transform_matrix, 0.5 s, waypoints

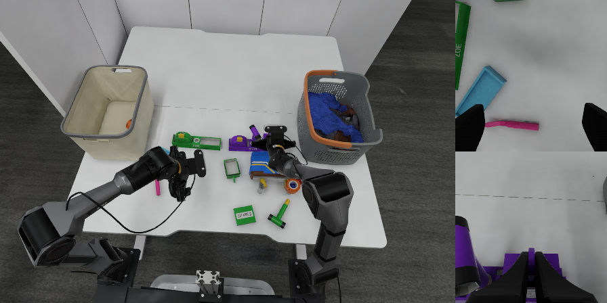R 495 -191 106, 85 3 -53, 5 -100 1, 5. L 248 110 209, 30 -11 -95, -94 -23 -27, 82. Camera -98 -29 973, 51 1 -86, 5 -100 2
right matrix: 0.528 0.049 0.848 0.495 0.037 -0.999 0.034 -0.191 0.848 0.014 -0.530 0.106; gripper: 0.005
left matrix: 0.193 -0.935 0.298 0.248 -0.966 -0.235 -0.112 0.110 0.174 -0.266 -0.948 0.209; gripper: 0.082

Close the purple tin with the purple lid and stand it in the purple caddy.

right matrix: 0.593 0.050 0.804 0.504 0.028 -0.999 0.042 -0.189 0.805 -0.003 -0.593 0.096; gripper: 0.000
left matrix: 0.192 -0.935 0.298 0.248 -0.966 -0.235 -0.112 0.110 0.175 -0.266 -0.948 0.209; gripper: 0.083
